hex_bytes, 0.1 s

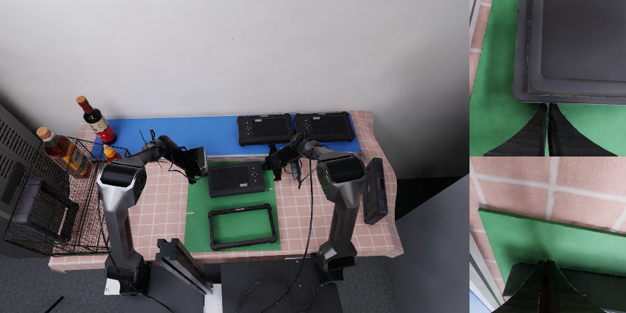R 94 942 508, -52 85 8, 12 16 -98, 0. L -139 940 487, 51 86 -2, 13 -9 -99, 0. Camera 965, -2 86 51, 100 2 0

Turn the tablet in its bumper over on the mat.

7A37F57B68047EA7F9FFF85180B7BA82181680EFFF
